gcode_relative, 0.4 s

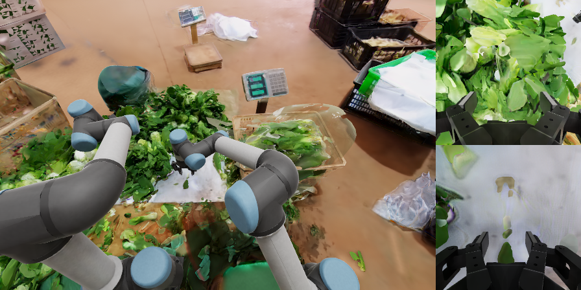R 468 278 55, -1 0 -100, 0 -100 0, 51. L 482 577 228, 13 -13 -98, -72 -69 0, 85. Camera -110 67 987, 64 4 -77, 6 -100 -1

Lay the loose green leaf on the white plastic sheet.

T1 G91 G1 X0.4 Y0.6 Z9.0 A-0.1 B-0.1 C0.0 S85.0
